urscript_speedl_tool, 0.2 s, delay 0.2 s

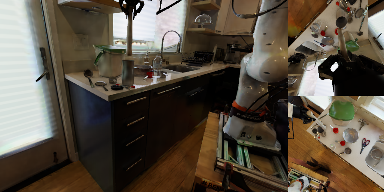R -87 -135 920, -12 78 61, -98 1 -20, 32. Camera 270, 2 35 94, 100 -6 0

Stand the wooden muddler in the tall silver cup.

speedl(in_tool([-0.001, 0.001, 0.004, -0.01, 0.19, 0.00]), a=5)
rq_move(255)
